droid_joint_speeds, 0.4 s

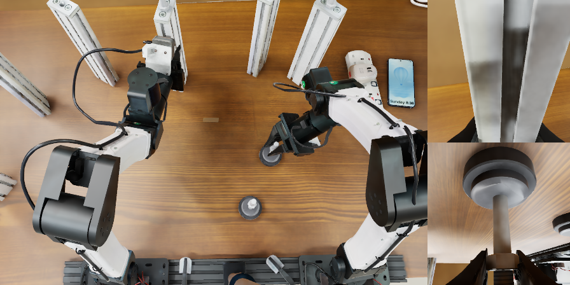R joints 8 108 67 -56 -40 80, 280 -97 73, -20 62 -76, -96 -29 2, 20. L joints -13 105 48 46 0 0, 500 133 178, 95 -22 -20, -23 -97 0, 30. Camera 28 32 911, 31 1 -95, -2 -100 -2

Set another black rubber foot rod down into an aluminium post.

[0.00, 0.00, 0.00, 0.00, 0.00, 0.00, 1.00, 0.00, 0.01, 0.00, 0.05, -0.01, 0.01, 0.30]
